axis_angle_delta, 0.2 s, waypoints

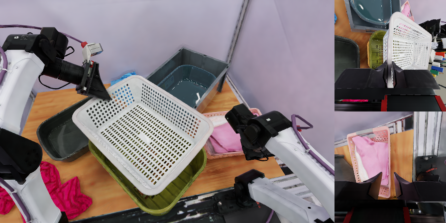R 127 -364 135, 20 -60 -77, -95 9 -31, 38. L 331 101 300, 2 -80 -60, -64 -47 60, 13. Camera -121 -3 717, 63 -14 -76, -21 -98 0

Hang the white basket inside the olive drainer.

right position: 0.0 0.0 0.0; rotation: -0.98 0.19 -0.09 0.1; gripper: 3.8
left position: -0.4 0.0 -0.1; rotation: 0.26 0.95 -0.17 1.4; gripper: 0.0
